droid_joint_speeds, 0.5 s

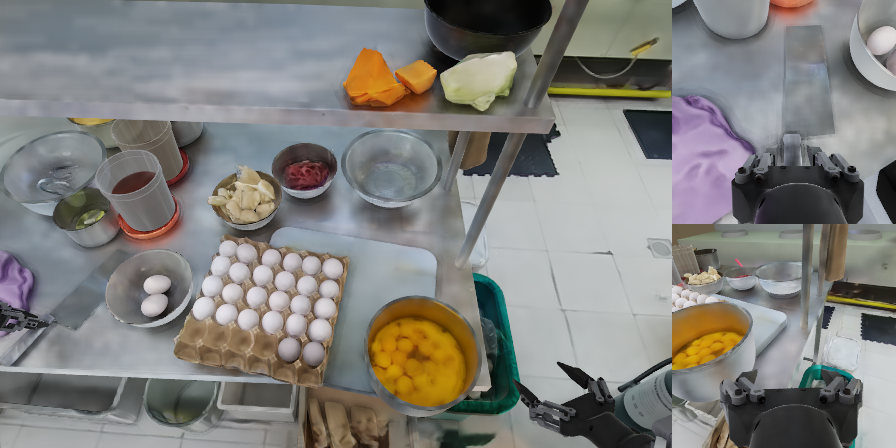R joints -152 48 114 121 66 -21 -46, 298 -444 146, 76 34 -56, 38 -92 -3, 89. L joints 75 30 1 -87 -88 19 43, 386 534 23, 25 -28 -93, -42 -89 16, 40. Camera 58 -122 882, 58 4 -81, 6 -100 0

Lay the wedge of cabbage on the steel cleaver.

[0.00, 0.00, 0.00, 0.00, 0.00, 0.00, 0.00, 0.00, -0.33, 0.27, 0.11, -0.23, -0.08, -0.02, 0.13, 0.54]
